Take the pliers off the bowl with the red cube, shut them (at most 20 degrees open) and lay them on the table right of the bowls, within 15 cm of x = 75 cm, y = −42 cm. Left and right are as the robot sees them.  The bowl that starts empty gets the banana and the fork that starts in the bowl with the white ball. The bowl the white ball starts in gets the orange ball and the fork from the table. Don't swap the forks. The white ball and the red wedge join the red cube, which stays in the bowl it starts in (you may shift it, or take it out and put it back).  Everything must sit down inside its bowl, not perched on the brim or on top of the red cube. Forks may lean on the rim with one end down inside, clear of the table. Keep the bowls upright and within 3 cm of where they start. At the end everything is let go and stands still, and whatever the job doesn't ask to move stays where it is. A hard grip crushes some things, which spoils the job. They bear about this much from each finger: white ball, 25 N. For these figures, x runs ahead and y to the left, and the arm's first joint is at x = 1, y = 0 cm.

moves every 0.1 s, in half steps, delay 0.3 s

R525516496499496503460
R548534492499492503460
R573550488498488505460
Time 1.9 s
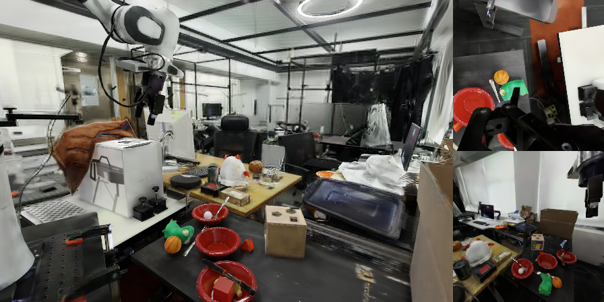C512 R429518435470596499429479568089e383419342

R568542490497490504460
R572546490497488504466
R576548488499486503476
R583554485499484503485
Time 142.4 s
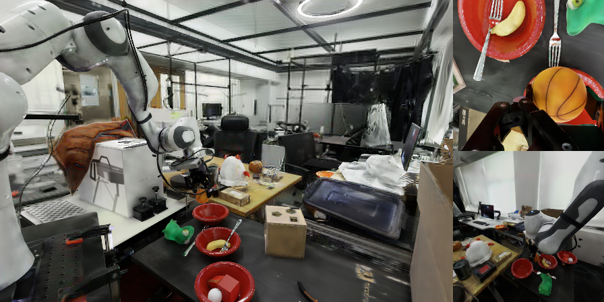C512 R477602474520597489412523543061e407463411

R548578581503498505490
R548586581503498505490
R545590578504498507490
R534574563506500506490
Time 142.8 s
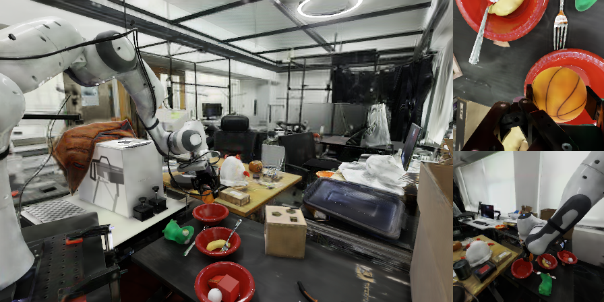C512 R483607482520597489412523542061e411474414

R520576546506500506490
R510574531506500506490
R503568521506500506490
R497562515506502506490
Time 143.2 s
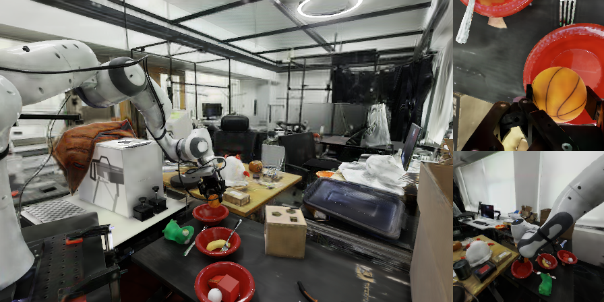C512 R489616490521597488412524541061e416489416

R495554512507502508490
R494546510507502508490
R495540507507502508490
R495538507507502508490
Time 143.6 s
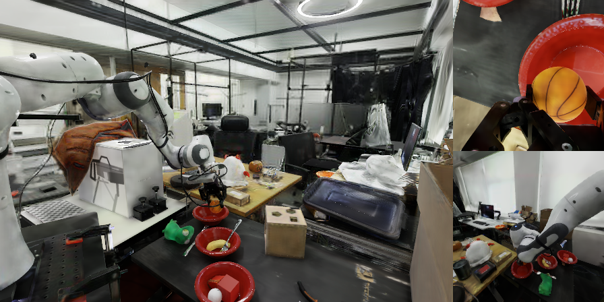C512 R490624492521597488412524540061e418497416

R495536507507504508490
R495536507507504508490
R494536506507504508490
R494530506507502508490
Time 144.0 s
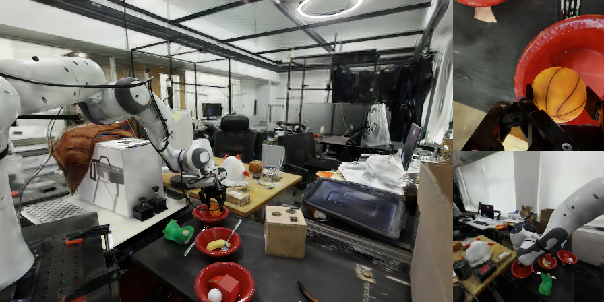C512 R489628491521597488412524540061e418501416

R493526508507502508490
R494520510508502507490
R494518510508502507490
R496516509508502507490
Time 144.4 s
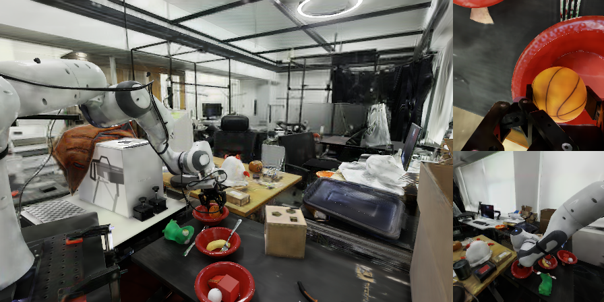C512 R489630491521597488412524540061e418503416

R496516509508502507490
R498516508507502505490
R499512507505500504490
R501508506
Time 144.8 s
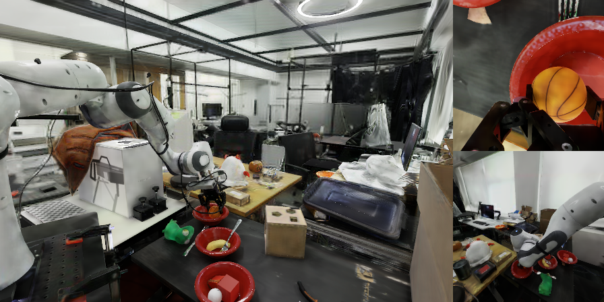C512 R489631491520597488412523541061e419503416

R500504504
R500500504
hold
hold
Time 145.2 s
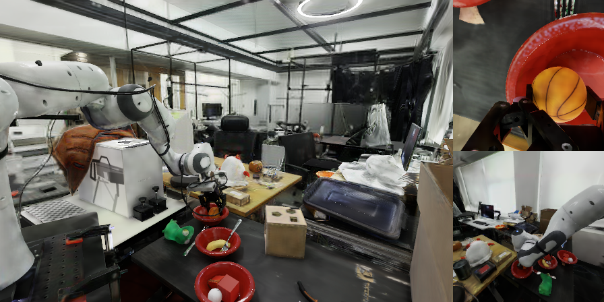C512 R489633492518598490412520543061e420505415

hold
hold
hold
hold
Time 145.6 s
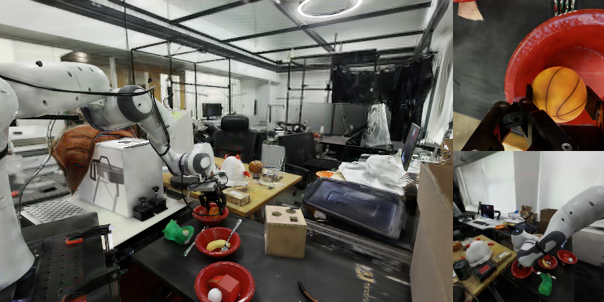C512 R489633492518598491411520542061e420505415

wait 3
R498500496499500498514
R498500496499500498511
R498500496499500498511
hold
hold
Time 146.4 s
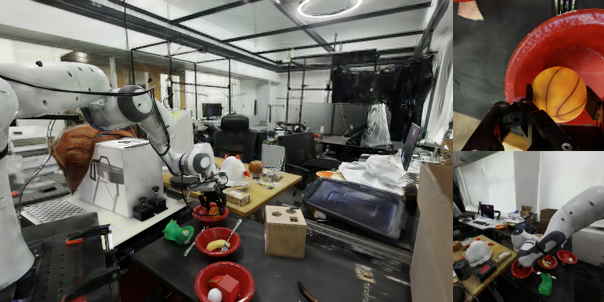C512 R489633492518598491411520542067e420505415

hold
hold
hold
R502496499
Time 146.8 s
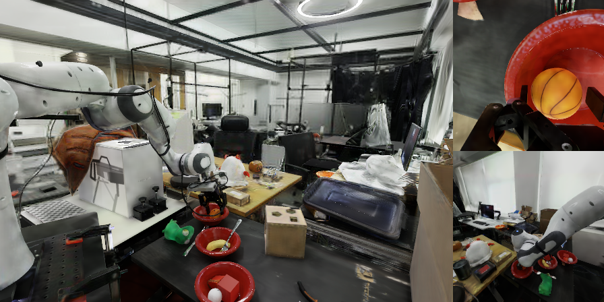C512 R489633492518598491411520542072e420505415

R504496498
R504496500
R492472493
R478448489
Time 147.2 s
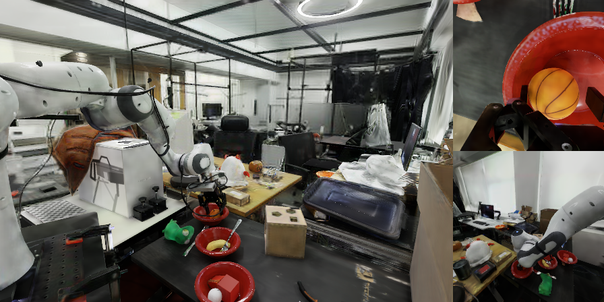C512 R488633492518598490411520541072e420505415

R470420482
R463398479499502503500
R455392447504502507500
R449396414507502510500
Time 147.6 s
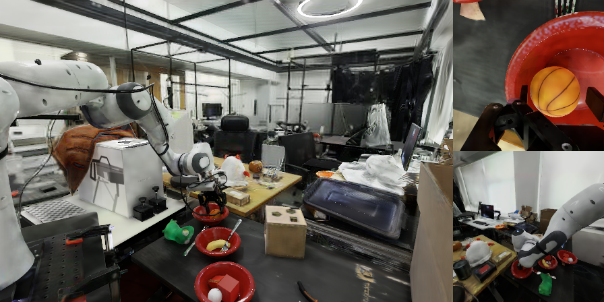C512 R488631492519598491411521541072e419502416

R446412393508500511460
R440424385507498512460
R436434396508496514460
R435436406508496514465
